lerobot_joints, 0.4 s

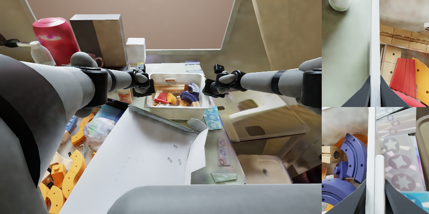R joints -61 20 -80 -44 111 13 4, 670 -169 99, 64 22 -73, -3 -95 -30, 20. L joints -61 9 -81 -34 108 16 3, 679 113 92, 62 -23 -75, -4 -96 27, 9. Torso joints 709. Base. Camera 63 62 608, 70 -1 -71, -1 -100 1
{"right_j1.pos": -61.2, "right_j2.pos": 19.8, "right_j3.pos": -80.3, "right_j4.pos": -43.5, "right_j5.pos": 111.4, "right_j6.pos": 13.2, "right_j7.pos": 3.9, "right_grip.pos": 23, "left_j1.pos": -61.0, "left_j2.pos": 8.7, "left_j3.pos": -80.7, "left_j4.pos": -33.5, "left_j5.pos": 108.4, "left_j6.pos": 15.7, "left_j7.pos": 3.4, "left_grip.pos": 10, "t1.pos": 708.8, "forward.pos": 0.0, "left.pos": 0.0, "turn_left.pos": 0.0}

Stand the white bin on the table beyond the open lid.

{"right_j1.pos": -60.8, "right_j2.pos": 19.5, "right_j3.pos": -80.3, "right_j4.pos": -42.8, "right_j5.pos": 111.1, "right_j6.pos": 13.2, "right_j7.pos": 3.8, "right_grip.pos": 46, "left_j1.pos": -61.2, "left_j2.pos": 8.2, "left_j3.pos": -79.8, "left_j4.pos": -33.0, "left_j5.pos": 108.3, "left_j6.pos": 15.2, "left_j7.pos": 2.6, "left_grip.pos": 36, "t1.pos": 708.8, "forward.pos": -0.1, "left.pos": 0.1, "turn_left.pos": 0.0}
